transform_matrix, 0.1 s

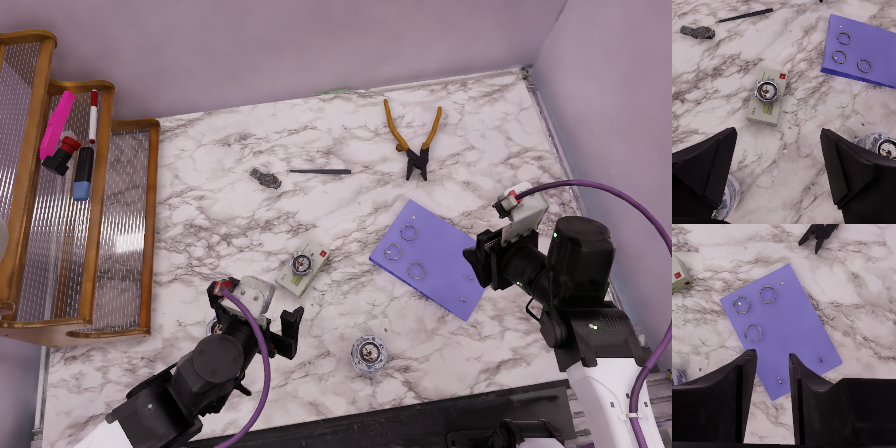R 310 -260 196, 75 36 -56, 40 -91 -5, 29. L 246 74 181, 82 -43 -36, -44 -90 7, 78. Camera 74 -24 891, 39 -1 -92, -6 -100 -1
right matrix: 0.526 0.401 0.750 0.310 0.187 -0.915 0.358 -0.260 0.830 -0.048 -0.556 0.196; gripper: 0.029
left matrix: 0.358 -0.440 0.824 0.246 -0.098 -0.895 -0.435 0.074 0.929 0.075 -0.363 0.181; gripper: 0.078

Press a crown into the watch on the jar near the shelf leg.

right matrix: 0.421 0.562 0.712 0.303 0.327 -0.826 0.459 -0.263 0.846 0.040 -0.532 0.173; gripper: 0.028
left matrix: 0.270 -0.490 0.829 0.232 -0.088 -0.870 -0.486 0.037 0.959 0.058 -0.278 0.178
